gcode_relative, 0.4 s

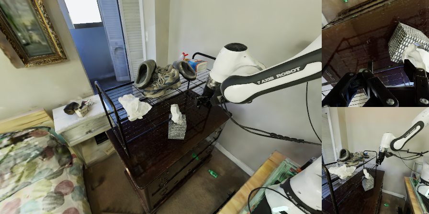R 488 29 285, 23 -9 -97, 26 96 -2, 58. Camera 165 524 742, 63 -42 -65, -55 -83 0

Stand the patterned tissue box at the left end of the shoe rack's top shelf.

G91 G1 X11.7 Y32.7 Z-26.2 A-1.4 B-4.8 C-9.3 S57.3
